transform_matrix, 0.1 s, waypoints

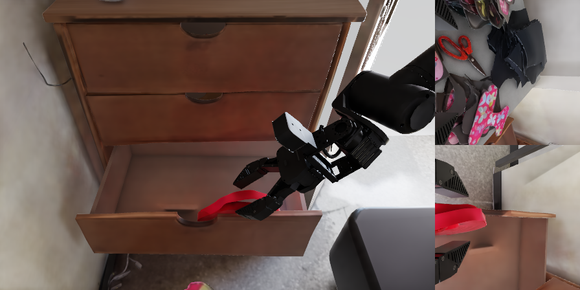R 467 -160 -136, 70 0 -71, 3 -100 3, 64. L 371 436 200, 73 -34 -59, -42 -91 0, 108. Camera 518 222 409, 0 -70 -71, -100 0 1
right matrix: 0.714 0.034 0.699 0.467 0.048 -0.999 -0.001 -0.160 0.698 0.035 -0.715 -0.136; gripper: 0.064
left matrix: 0.541 -0.416 0.731 0.371 -0.243 -0.910 -0.337 0.436 0.805 0.004 -0.594 0.200; gripper: 0.108

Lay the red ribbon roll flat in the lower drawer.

right matrix: 0.722 0.022 0.692 0.470 0.029 -1.000 0.003 -0.160 0.691 0.018 -0.722 -0.146; gripper: 0.065
